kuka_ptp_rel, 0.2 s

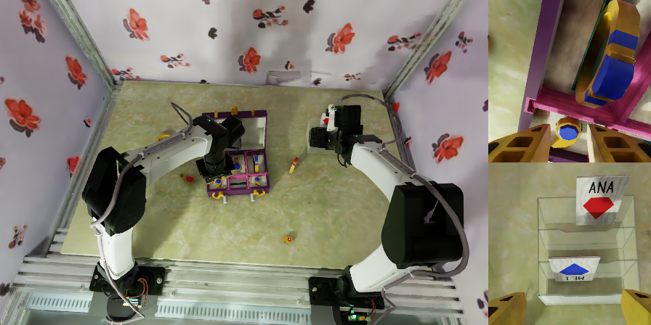R joints 6 100 66 -15 3 4, 456 -266 100, 65 1 -76, 2 -100 0, 64. L joints -38 116 91 -66 0 -60, 302 79 60, -3 1 -100, 42 -91 -2, 25. Camera -21 -15 784, 47 2 -88, 6 -100 1

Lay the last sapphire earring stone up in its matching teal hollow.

R: GRIP(64.0)
L: PTP_REL {A1 0.02, A2 -0.28, A3 1.67, A4 -1.70, A5 0.00, A6 0.01}
L: GRIP(24.9)
